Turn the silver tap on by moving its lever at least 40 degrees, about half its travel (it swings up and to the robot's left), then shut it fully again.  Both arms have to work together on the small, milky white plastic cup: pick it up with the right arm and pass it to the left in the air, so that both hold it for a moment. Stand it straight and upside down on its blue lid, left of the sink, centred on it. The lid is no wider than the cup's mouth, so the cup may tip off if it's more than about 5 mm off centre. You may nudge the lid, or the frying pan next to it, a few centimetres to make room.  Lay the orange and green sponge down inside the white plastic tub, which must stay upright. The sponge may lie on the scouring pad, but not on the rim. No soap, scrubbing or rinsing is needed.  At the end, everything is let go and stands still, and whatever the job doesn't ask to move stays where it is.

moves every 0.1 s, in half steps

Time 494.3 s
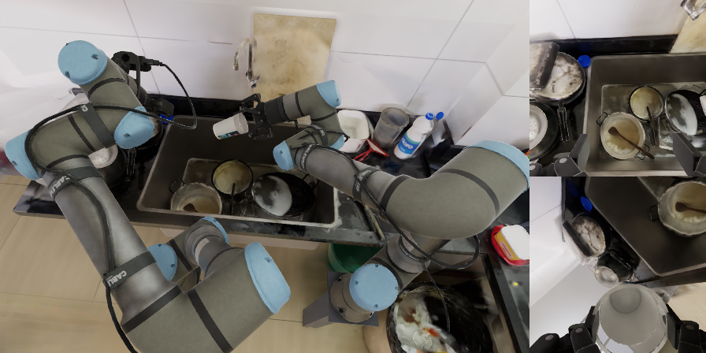C559 R480673403416553509533564430067 L423651394504587549600501490088

hold
L504504502500498496500
L512516503495494486500
L527536505489486471500
L539552506482478456500
L553560507475470444500
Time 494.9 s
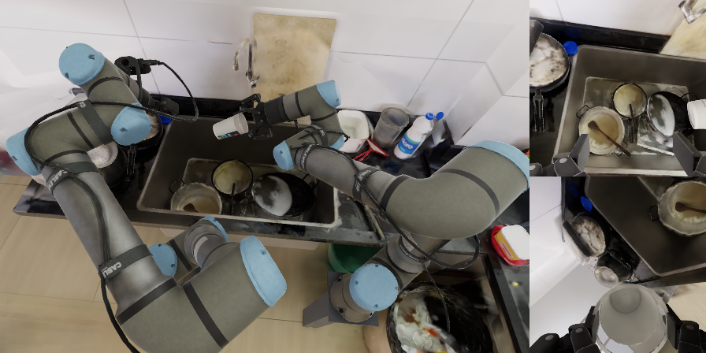C559 R480673403416553509533564430067 L428658395517588543598480501088

L563564506468464435500
L573564505459458428500
L579558505452452422500
L579548505444448421500
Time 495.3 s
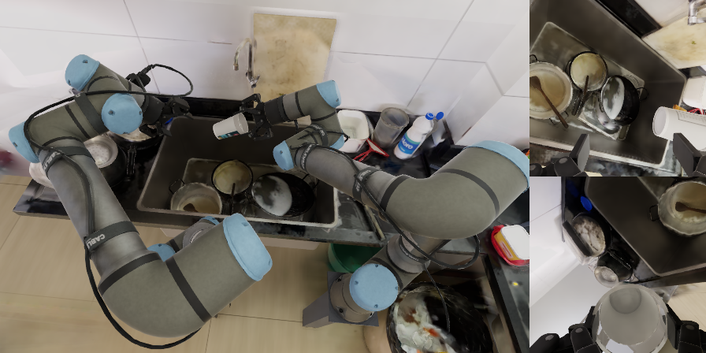C559 R480673403416553509533564430067 L442668396548583529575444536088

L577536505438446423500
L569524507433446426500
L563514510431448430500
L553508513431452434500
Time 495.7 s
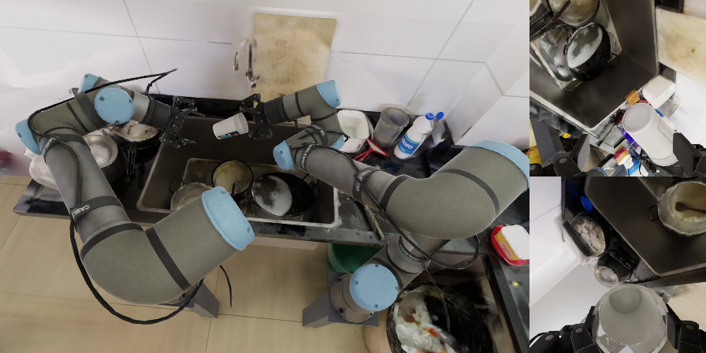C559 R480673403416553509533564430067 L454673397575563519527445579088

L544502516434456442500
L534500517439462450500
L526498518448470459500
L517500514461478470500
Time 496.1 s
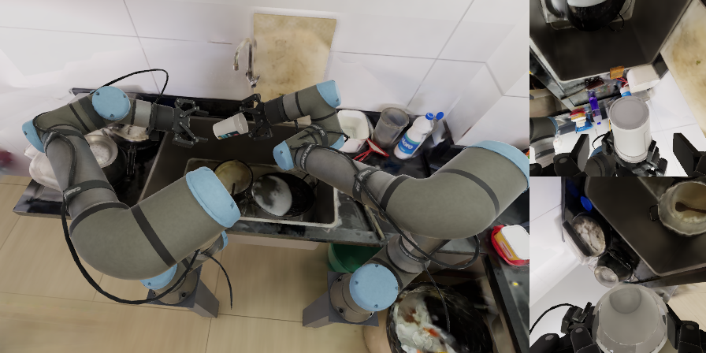C559 R480673403416553509533564430067 L460672400588545518493475597088

L509500509476488482500
L504500504489494493500
hold
hold
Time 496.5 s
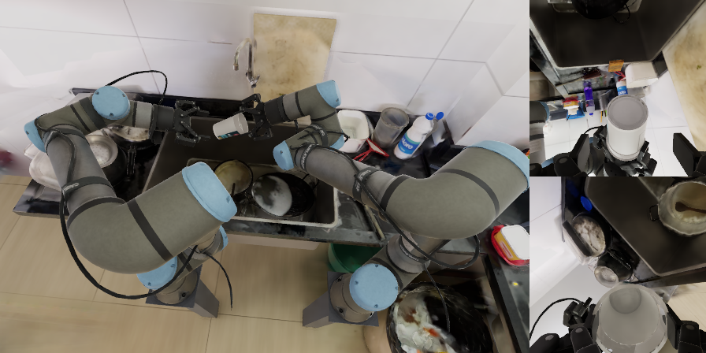C559 R480673403416553509533564430067 L461672401589541518488483598088

hold
hold
L515508505
L547528512
L580542515
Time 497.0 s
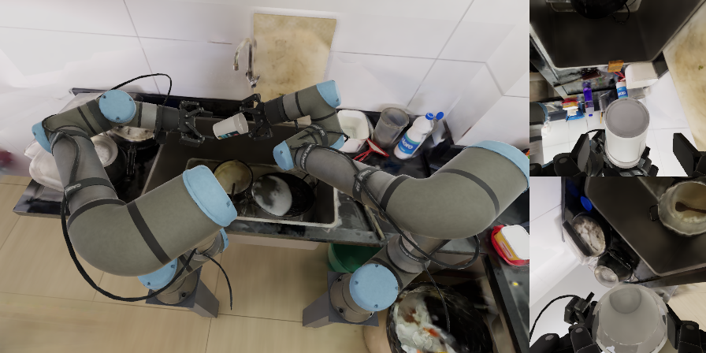C559 R480673403416553509533564430067 L466675402589541518488483598088

L577536509500500498500
L543516504
L510504501
hold
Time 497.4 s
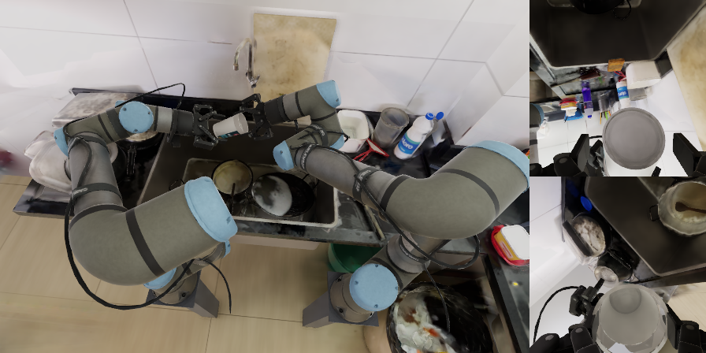C559 R480673403416553509533564430067 L474679403590541518488483598088

hold
hold
L500500500500500500460
L500500500500500500460
L500500500500500500460
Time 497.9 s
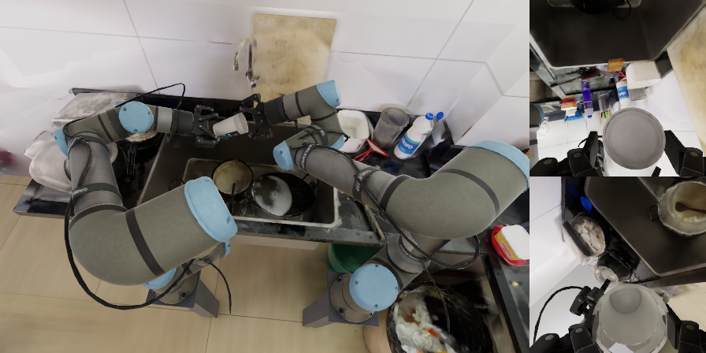C559 R480673403416553509533564430067 L474679403590541518488483598065

L502502500500500500460
L502502500500500500460
L502502500500500500460
L502500500500500500460
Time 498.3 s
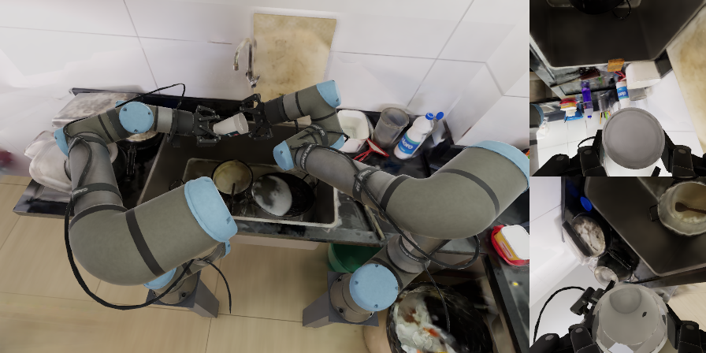C559 R481673403416553509533564430067 L474679403590541518488482598058

hold
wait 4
R500500500500500500520
R500500500500500500520
R510494499500500500520
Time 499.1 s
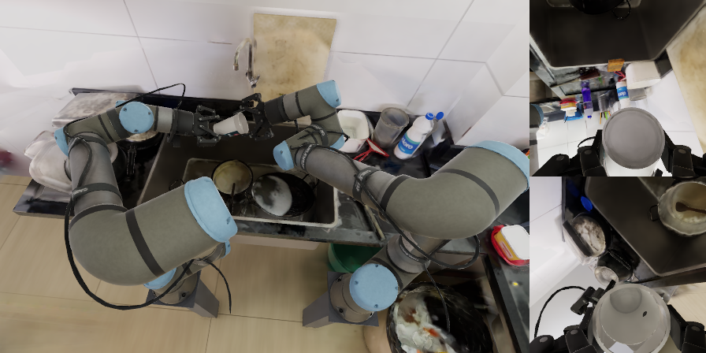C559 R481672403415553509533564431079 L474679403590541518488482598058

R520488498500500500514
R528484497
R530486497
R530486497
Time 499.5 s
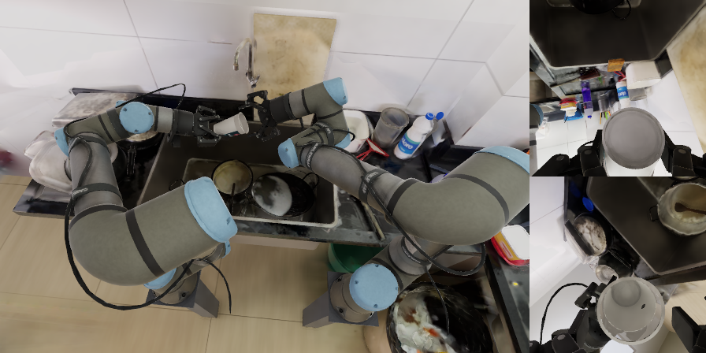C559 R485669403415552509533564431087 L474679403590541518488483598058

R530486497
R518492498
R508498499
hold
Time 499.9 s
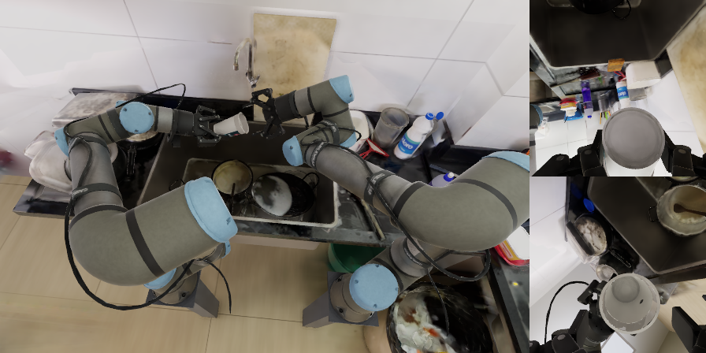C559 R488668402415553509533564431087 L474679403590541518488482598058

hold
L500502500
L496508504502502504490
L493518507507506507490
L487528511511508511490
L481534516515510513490
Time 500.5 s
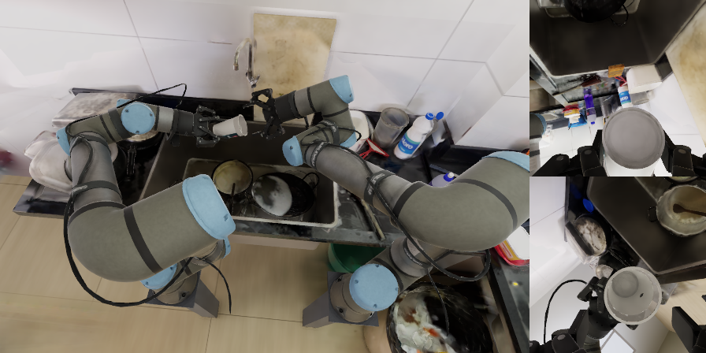C559 R488668402415553509533564431087 L473682405588544517492477597058

L476542522518512516490
L472552525522514520490
L467558529524516524490
L463564534527516528490
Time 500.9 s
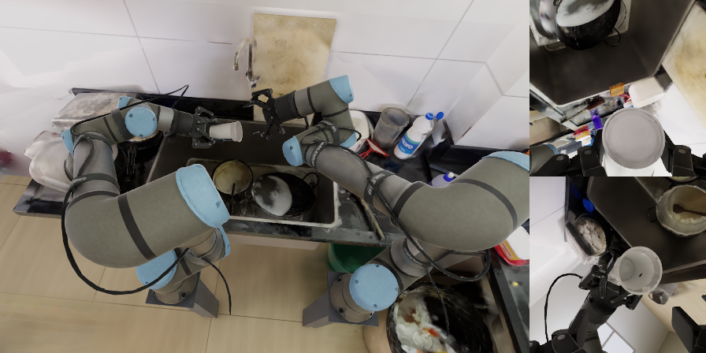C559 R488668402415553509533564431087 L467691410583553517505463593058

L458568540529518529490
L454572543531520531490
L450576547531522533490
L447576551534522537490
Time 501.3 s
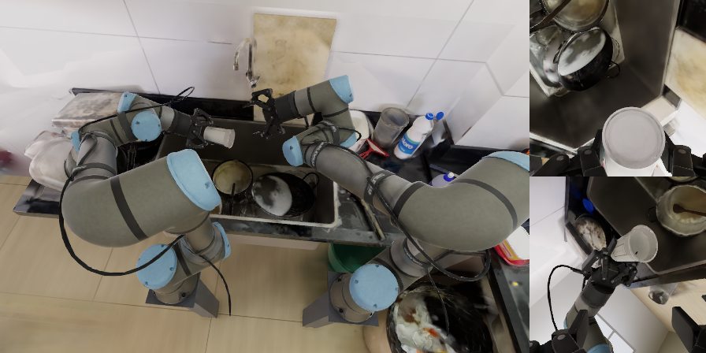C559 R488668402415553509533564431087 L459704418573566519525449582058

L443576556534520539490
L439574560536520539490
L436574562534520541490
L434570565534522543490
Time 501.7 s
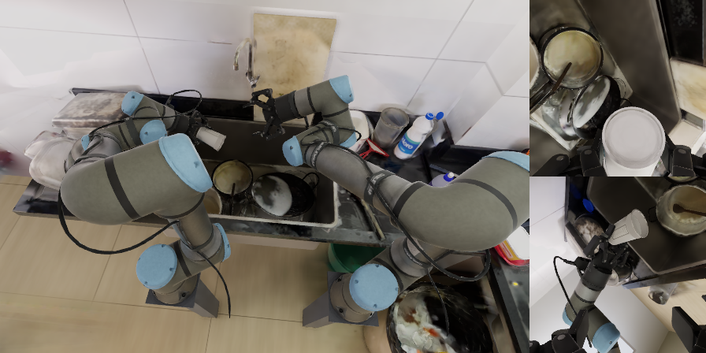C559 R488668402415553509533564431087 L447718429557578527549441564058

L434564565534520543490
L434558567534520543490
L434552565532518543490
L434544565532516545490
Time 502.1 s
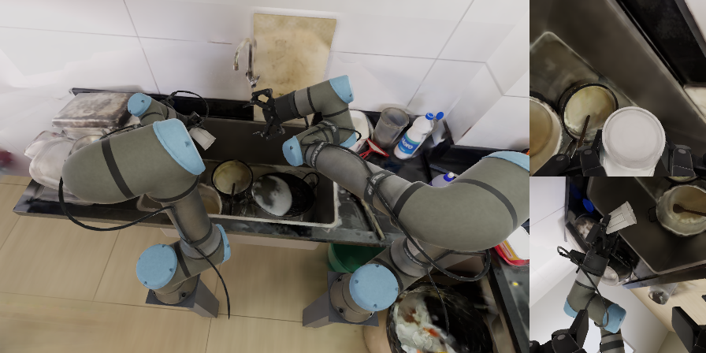C559 R488668402415553509533564431087 L435728441538584539572447544058

L436536562530514545490
L439530558530514543490
L443524554528512542490
L444518549528510540490
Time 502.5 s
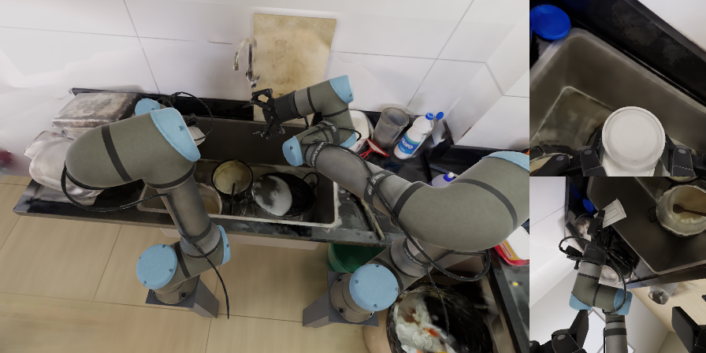C559 R488668402415553509533564431087 L424732452519583553588462528058

L448510545526508540490
L451506539524506538490
L457502534522506536490
L463498530519504532490
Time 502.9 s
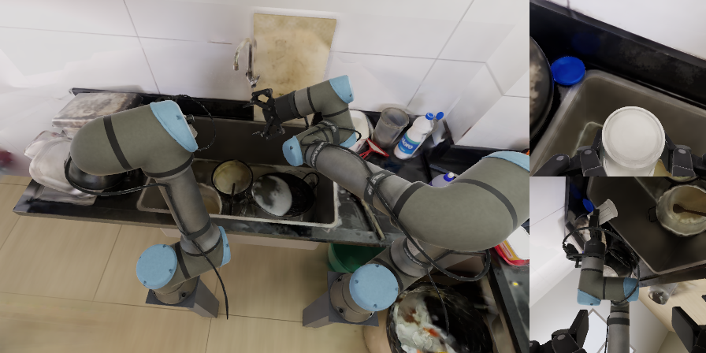C559 R488668402415553509533564431087 L415733459502576565596480520058

L466496523519504528490
L472494519516502525490
L475494514514500523490
L479494512512500519490
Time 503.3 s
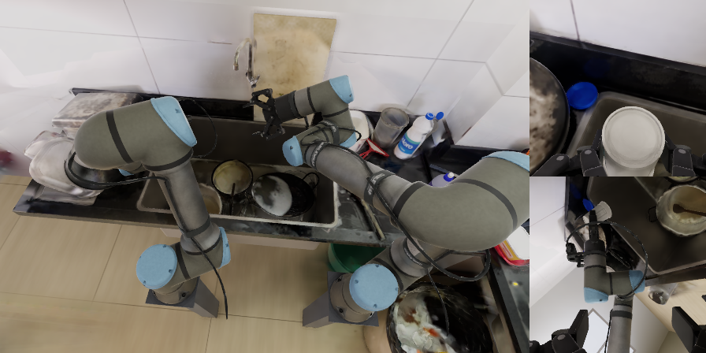C559 R488668402415553509533564431087 L410731463491568573598494518058

L483496508509500515490
L488498505505500512490
L492500501503500506490
hold
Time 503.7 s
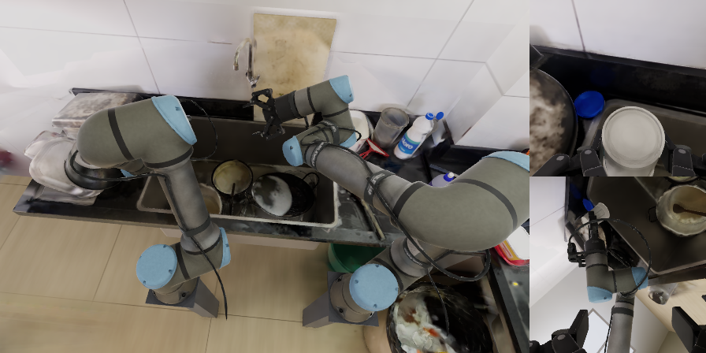C559 R488668402415553509533564431087 L408730464487564576598499517058

hold
hold
hold
hold
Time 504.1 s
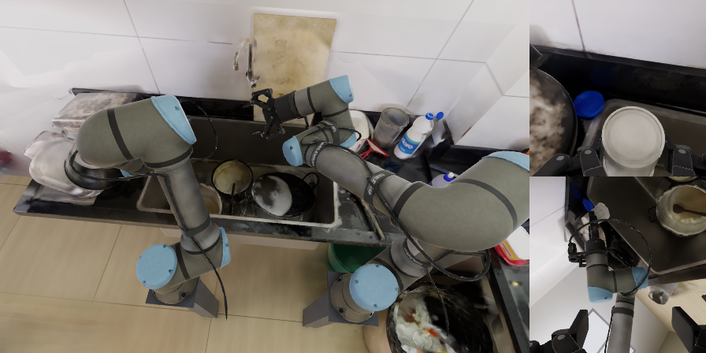C559 R488668402415553509533564431087 L408731464487564576599499517058

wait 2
L486502519
L452508563
L410514611
L382522636
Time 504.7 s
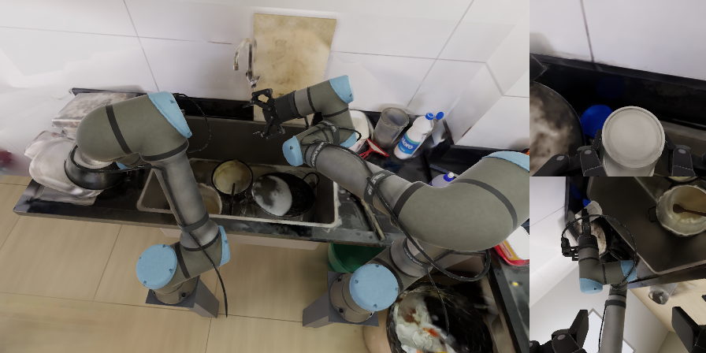C559 R488668402415553509533564431087 L398732477487564576599499517058

L385524625500500502490
L416520586
L460510540
L489502509
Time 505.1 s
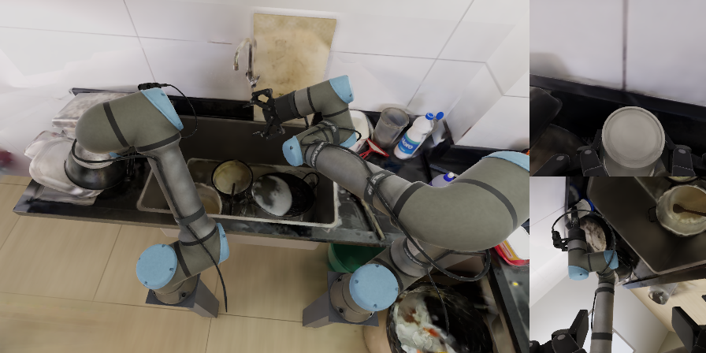C559 R488668402415553509533564431087 L384735491487564576598500517058

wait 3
L502500500
L500502500
L500504500
L500506500
L500508500
L500508498
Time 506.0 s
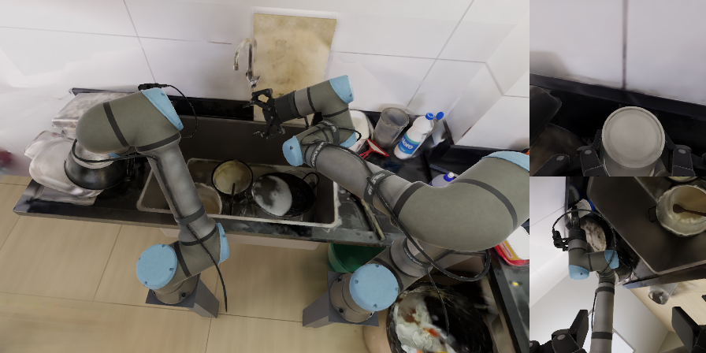C559 R488668402415553509533564431087 L384736491487564576599500517058

L500508498
L500508498
L500508498
L500508498
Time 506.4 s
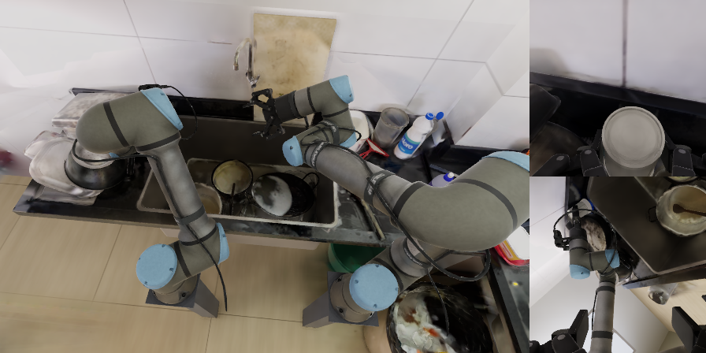C559 R488668402415553509533564431087 L384737491487564576599500517058

L500506498
L500504498
hold
hold
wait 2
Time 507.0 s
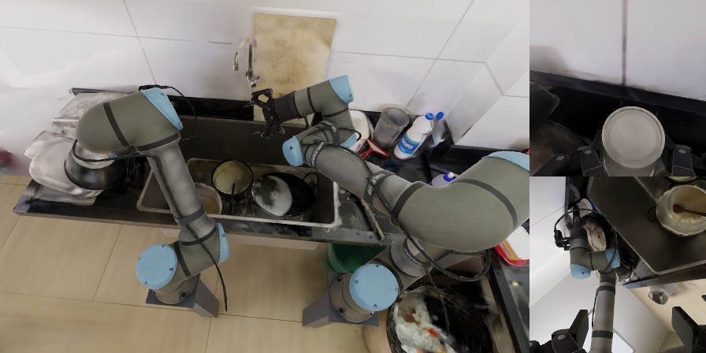C559 R488668402415553509533564431087 L384738490487564576599500517058

L500500500500500500520
L500500500500500500520
L500500500500500500520
L500500500500500500515
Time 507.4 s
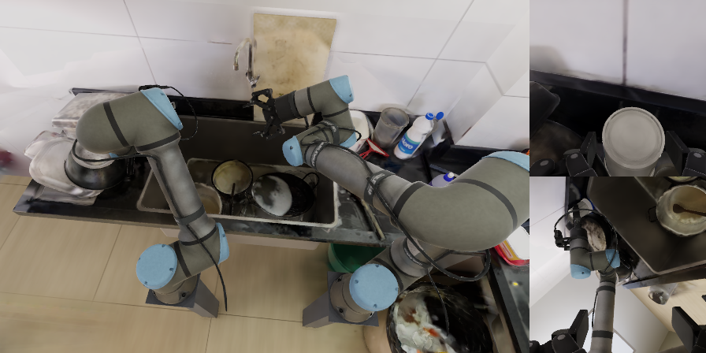C559 R488668402415553509533564431087 L384738490487564576599500517077

hold
hold
hold
L502470480
L509408429
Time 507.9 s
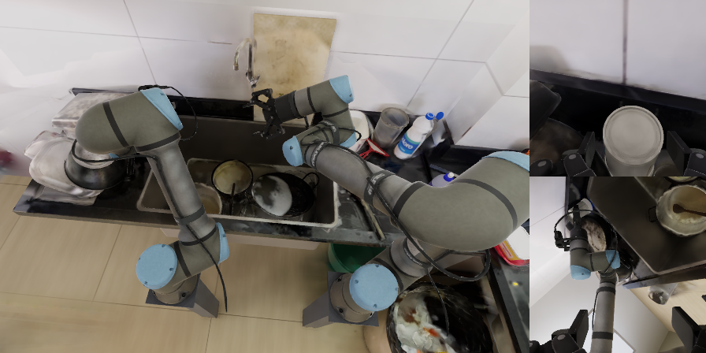C559 R488668402415553509533564431087 L384735488487564575599500517078

L521360381
L523372385
L514434438
L504480484
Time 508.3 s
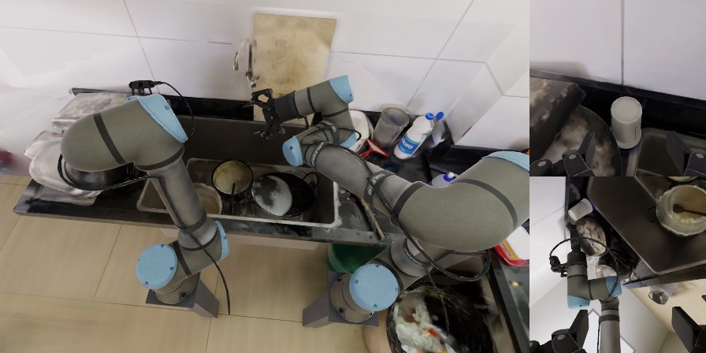C559 R488668402415553509533564431087 L388717472487564576599500517078

hold
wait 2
R509514511498504496500
R538552543493516487500
R582604581485530471500
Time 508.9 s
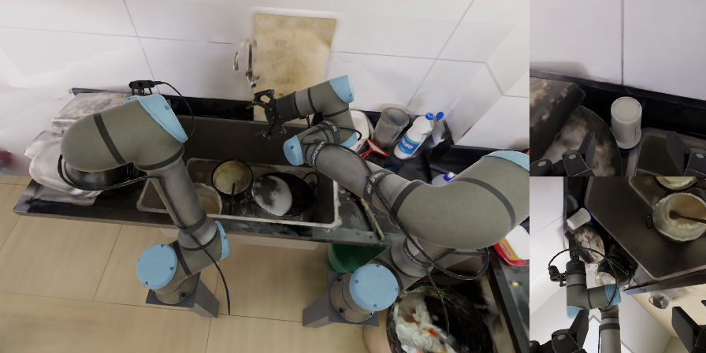C559 R492673407419557512532560427087 L388717472487564576599500517078

R631654606478544456500
R679688610470550443500
R722706593466554435500
R654632552478534458500
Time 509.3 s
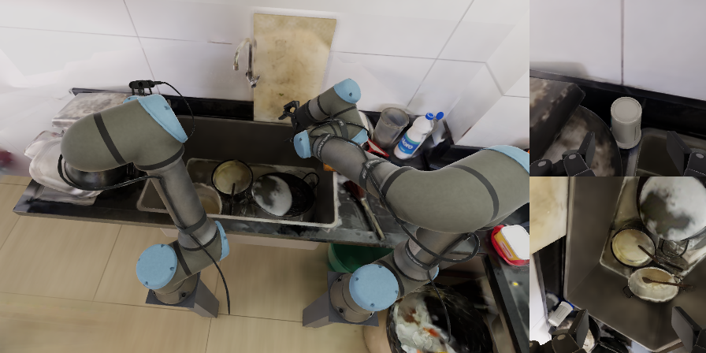C559 R524706425449584520523535409087 L388717472487564576599500517078

R667626528476532456500
R698634509471532451500
R674614508476528456500
R658590489478524462500
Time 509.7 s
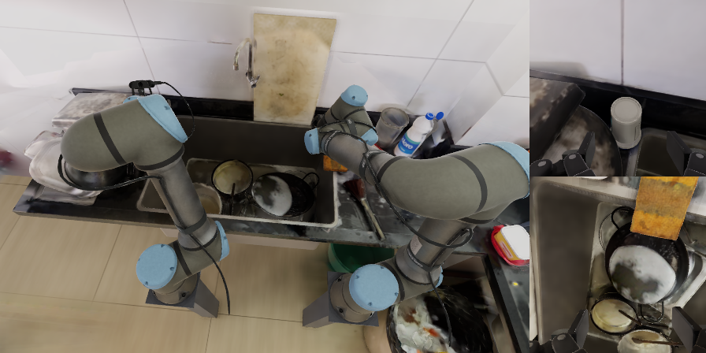C559 R555728427477597513513516402087 L388717472487564576599500517078

R656580475476522462500
R681588465472524456500
R612550473481512472500
R549520487493504489500
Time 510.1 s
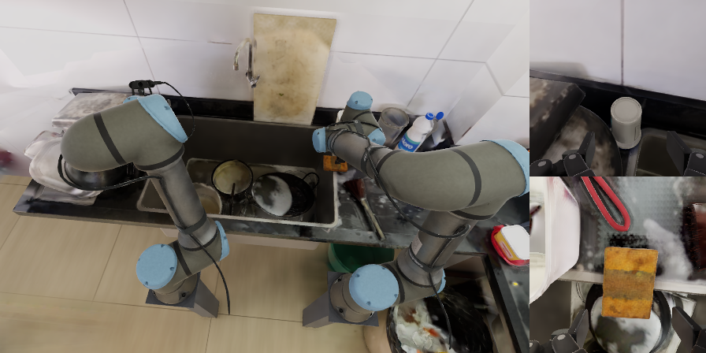C559 R580740422500600500504500400087 L388717472487564576599500517078

R512504497
hold
hold
hold
R498530502
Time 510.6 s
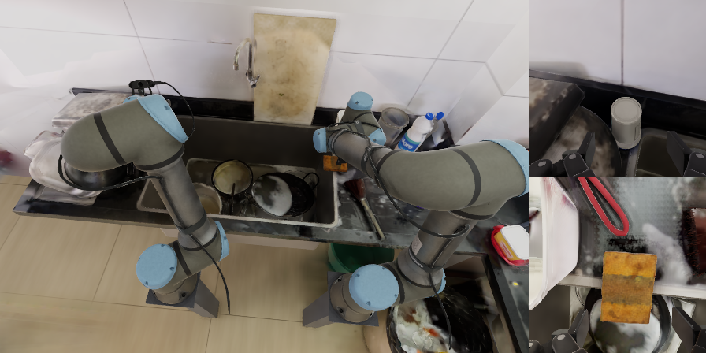C559 R581741422500600500504500400087 L388717472487564576599500517078

R500588502
R500614498498502500500
R502576496
R500524498
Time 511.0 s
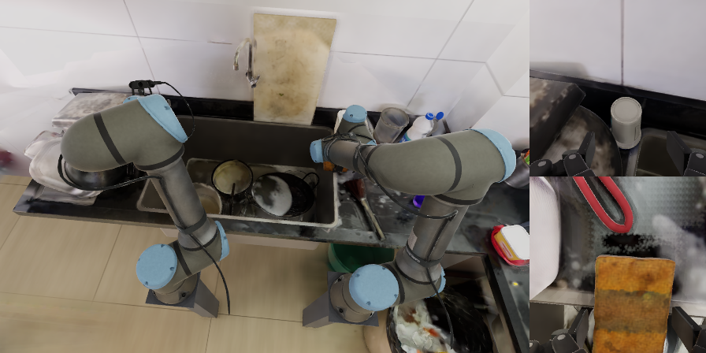C559 R581755422500600500503500400087 L388717472487564576599500517078

hold
hold
hold
R500500500500500500460
R500500500500500500460
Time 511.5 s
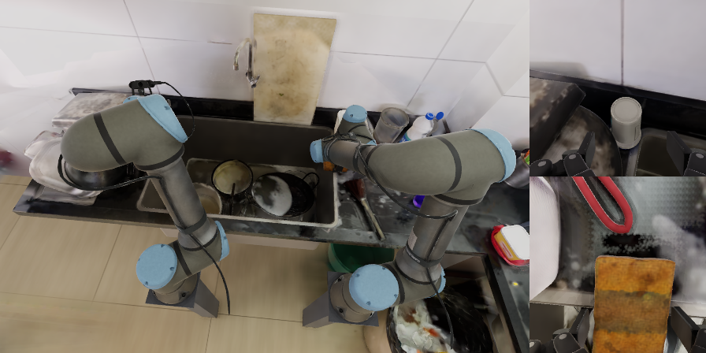C559 R581755422500600500503500400077 L388717472487564576599500517078

R500498500500500500460
R500498500500500500460
R500498500500500500460
R500498500502500500460
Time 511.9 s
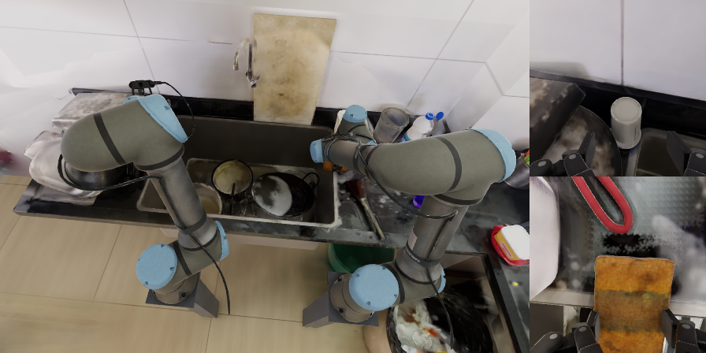C559 R581755422500600500503500400062 L388717472487564576599500517078

R500498500502500500460
hold
hold
hold
R500482504
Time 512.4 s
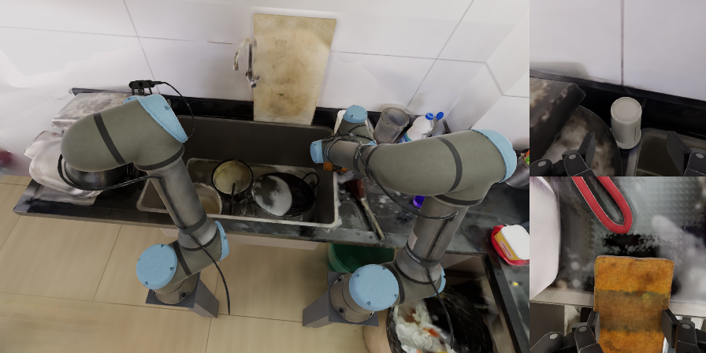C559 R581755422500600500503500400062 L388717472487564576599500517078

R499436508
R497378510
R498340504
R502342496
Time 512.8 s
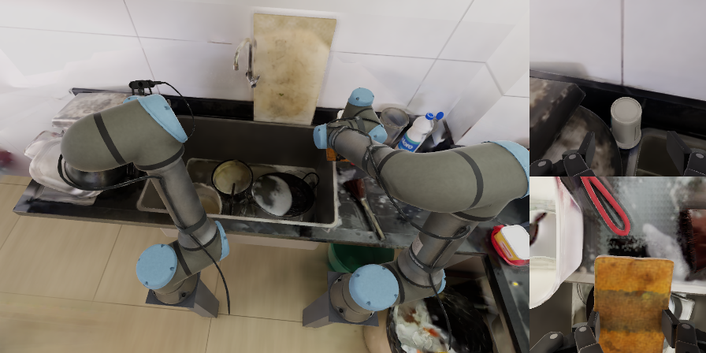C559 R581734423500600500503500400062 L388717472487564576599500517078

R503386492
R502446496
R500486498
hold
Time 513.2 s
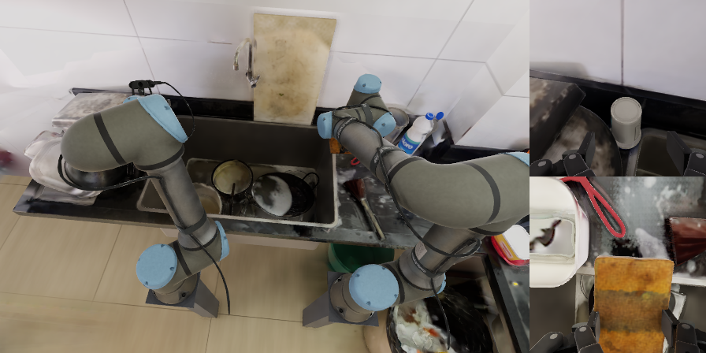C559 R581723422500600500503500400062 L388717472487564576599500517078

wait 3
R506496518
R524488560498504500490
R549478612498508500490
R572476644498510500490
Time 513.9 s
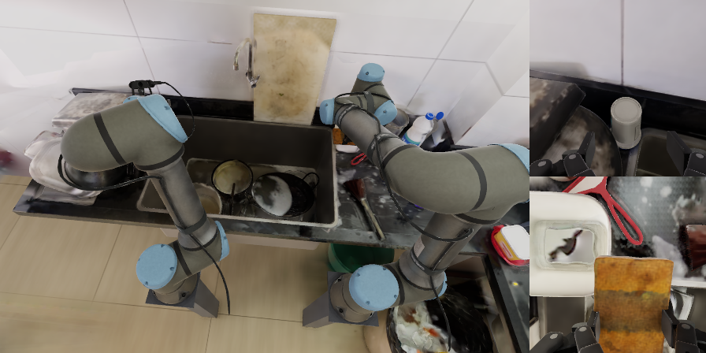C559 R586720435500600500500500400062 L388717472487564576599500517078

R586482646500510500490
R586490626500508500490
R564498584500506500490
R530502537
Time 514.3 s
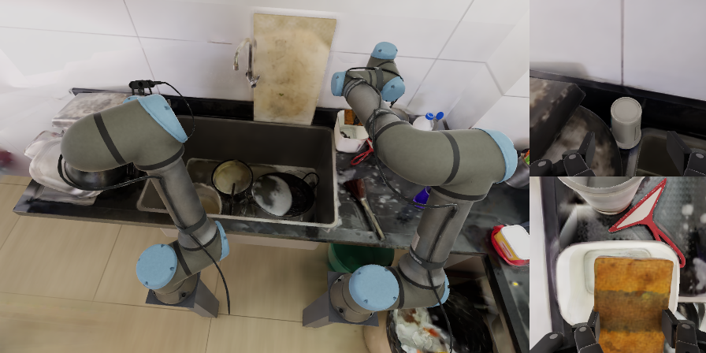C559 R600717456500600500495500400062 L388717472487564576599500517078

R507504507
hold
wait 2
R501546506498496500490
R500638516500488500490
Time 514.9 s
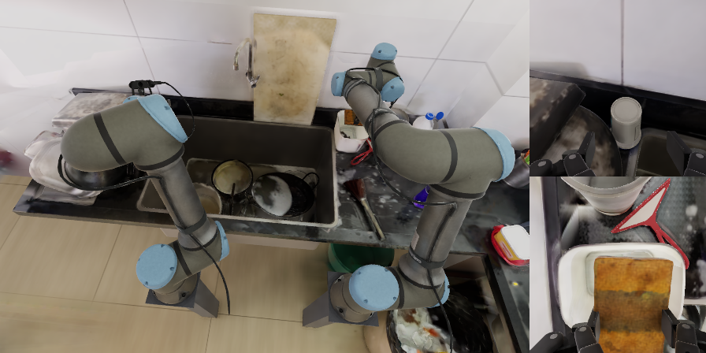C559 R600722457500600500497500400062 L388717472487564576599500517078

R499720514500482500490
R500702504500484500490
R502608496498492500490
R500528498
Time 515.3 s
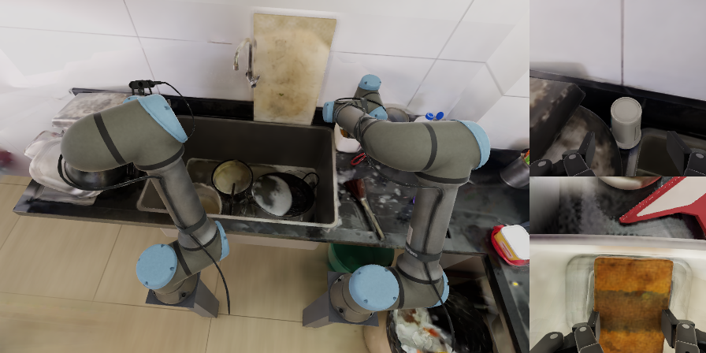C559 R600751458500600500505500400062 L388717472487564576599500517078

hold
hold
hold
R500500502500500500518
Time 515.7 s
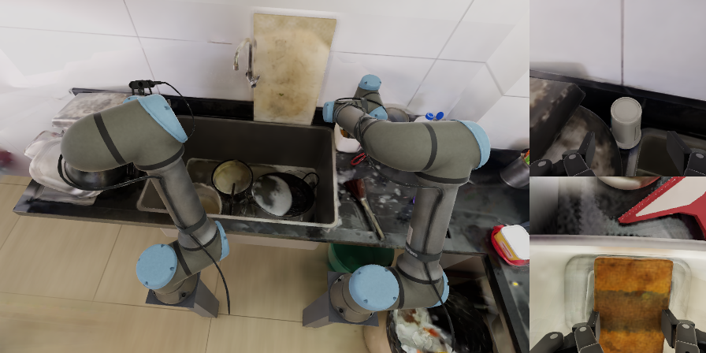C559 R600751458500600499505499400062 L388717472487564576599500517078

R500500500500500500518
R500500500500500500518
R500500500500500500512
hold
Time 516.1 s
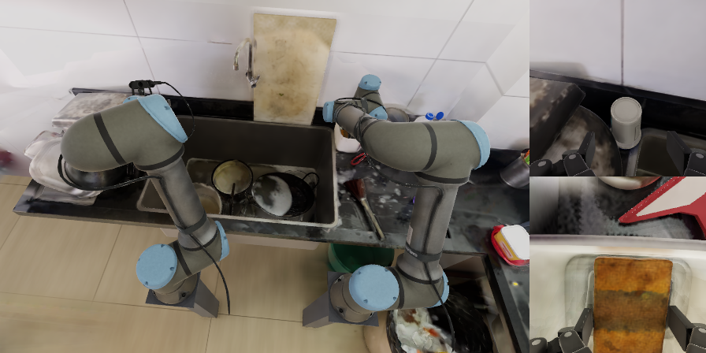C559 R600751458500600499505499400079 L388717472487564576599500517078

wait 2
R500478500
R500422500
R502354496
R501310488
